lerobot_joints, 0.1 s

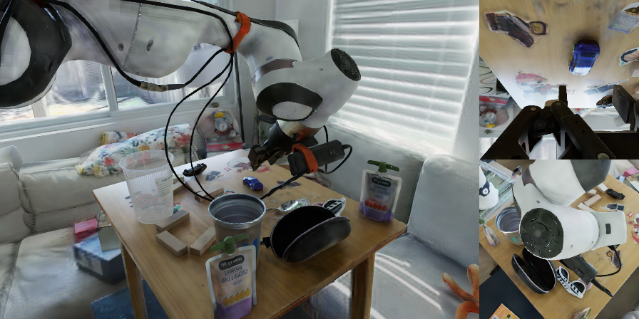R joints 10 24 -26 -90 53 102 -110, 683 32 82, 13 65 -75, -98 18 -1, 51. Camera 128 -458 398, 64 66 -38, 71 -70 -3
{"j1.pos": 10.1, "j2.pos": 23.8, "j3.pos": -25.8, "j4.pos": -90.4, "j5.pos": 53.2, "j6.pos": 101.8, "j7.pos": -110.0, "grip.pos": 58}

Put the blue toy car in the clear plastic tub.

{"j1.pos": 9.0, "j2.pos": 24.0, "j3.pos": -25.0, "j4.pos": -90.3, "j5.pos": 53.3, "j6.pos": 101.7, "j7.pos": -110.0, "grip.pos": 58}
